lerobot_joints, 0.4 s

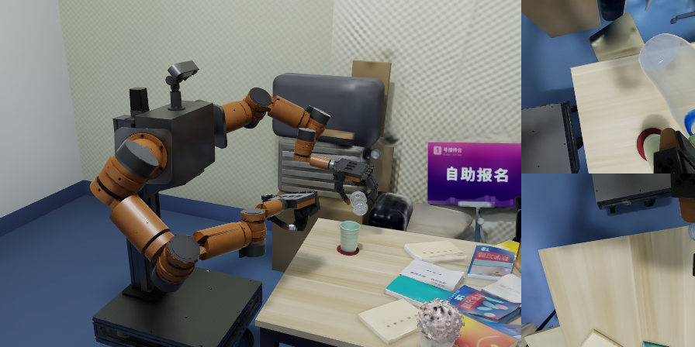R joints 142 -65 30 74 -40 11 -98, 559 -86 174, 1 0 -100, -77 -64 -1, 19, tips -94 -81 142, -93 -108 141, -59 -112 139, -37 -90 43, -19 -109 34. L joints -141 -52 -35 104 18 -76 104, 734 257 169, 2 -16 -99, 84 53 -7, 47, tips -91 66 155, -116 136 141, -88 150 140, -37 90 43, -19 109 35. Torso joints 482. Base. Head 0 49. Camera 1016 -1557 947, -35 87 -34, 93 37 0
{"right_j1.pos": 142.1, "right_j2.pos": -64.9, "right_j3.pos": 29.5, "right_j4.pos": 74.0, "right_j5.pos": -40.0, "right_j6.pos": 10.9, "right_j7.pos": -98.2, "right_grip.pos": 13, "right_thumb_x.pos": -93.9, "right_thumb_y.pos": -80.7, "right_thumb_z.pos": 141.7, "right_index_x.pos": -93.1, "right_index_y.pos": -108.2, "right_index_z.pos": 141.1, "right_middle_x.pos": -59.1, "right_middle_y.pos": -112.0, "right_middle_z.pos": 138.7, "right_ring_x.pos": -37.1, "right_ring_y.pos": -90.3, "right_ring_z.pos": 43.2, "right_little_x.pos": -19.2, "right_little_y.pos": -109.1, "right_little_z.pos": 34.4, "left_j1.pos": -141.0, "left_j2.pos": -52.1, "left_j3.pos": -34.7, "left_j4.pos": 104.4, "left_j5.pos": 17.8, "left_j6.pos": -75.5, "left_j7.pos": 104.1, "left_grip.pos": 31, "left_thumb_x.pos": -91.2, "left_thumb_y.pos": 65.7, "left_thumb_z.pos": 155.4, "left_index_x.pos": -115.8, "left_index_y.pos": 136.2, "left_index_z.pos": 141.3, "left_middle_x.pos": -88.1, "left_middle_y.pos": 150.5, "left_middle_z.pos": 139.6, "left_ring_x.pos": -36.5, "left_ring_y.pos": 90.2, "left_ring_z.pos": 42.9, "left_little_x.pos": -18.6, "left_little_y.pos": 109.2, "left_little_z.pos": 34.5, "t1.pos": 482.4, "forward.pos": 0.0, "left.pos": 0.0, "turn_left.pos": 0.0, "pan.pos": 0.0, "tilt.pos": 48.7}

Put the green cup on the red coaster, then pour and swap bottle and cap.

{"right_j1.pos": 130.7, "right_j2.pos": -77.2, "right_j3.pos": 39.6, "right_j4.pos": 65.0, "right_j5.pos": -42.6, "right_j6.pos": 9.9, "right_j7.pos": -112.4, "right_grip.pos": 12, "right_thumb_x.pos": -93.8, "right_thumb_y.pos": -80.7, "right_thumb_z.pos": 141.7, "right_index_x.pos": -93.1, "right_index_y.pos": -108.2, "right_index_z.pos": 141.1, "right_middle_x.pos": -59.1, "right_middle_y.pos": -112.0, "right_middle_z.pos": 138.7, "right_ring_x.pos": -37.2, "right_ring_y.pos": -90.5, "right_ring_z.pos": 43.0, "right_little_x.pos": -19.4, "right_little_y.pos": -109.3, "right_little_z.pos": 33.9, "left_j1.pos": -131.0, "left_j2.pos": -39.7, "left_j3.pos": -37.3, "left_j4.pos": 108.8, "left_j5.pos": 23.7, "left_j6.pos": -65.7, "left_j7.pos": 72.8, "left_grip.pos": 29, "left_thumb_x.pos": -91.4, "left_thumb_y.pos": 65.3, "left_thumb_z.pos": 155.7, "left_index_x.pos": -115.7, "left_index_y.pos": 136.2, "left_index_z.pos": 141.4, "left_middle_x.pos": -88.4, "left_middle_y.pos": 150.9, "left_middle_z.pos": 139.8, "left_ring_x.pos": -36.6, "left_ring_y.pos": 90.4, "left_ring_z.pos": 43.1, "left_little_x.pos": -18.8, "left_little_y.pos": 109.5, "left_little_z.pos": 34.5, "t1.pos": 482.4, "forward.pos": 0.0, "left.pos": 0.0, "turn_left.pos": 0.0, "pan.pos": 0.0, "tilt.pos": 48.6}
